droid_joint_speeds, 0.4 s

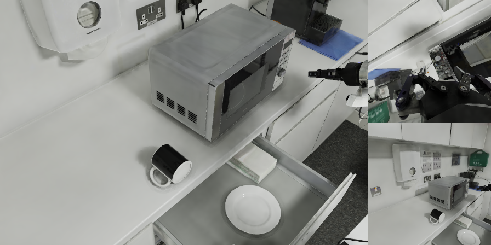R joints -28 6 -14 -127 95 139 -98, 546 -362 140, 87 6 -49, 15 92 37, 88. Camera 93 579 848, 55 -44 -71, -62 -78 0

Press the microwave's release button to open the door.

[-0.11, 0.40, -0.02, 0.43, -0.12, -0.23, -0.59, 0.00]
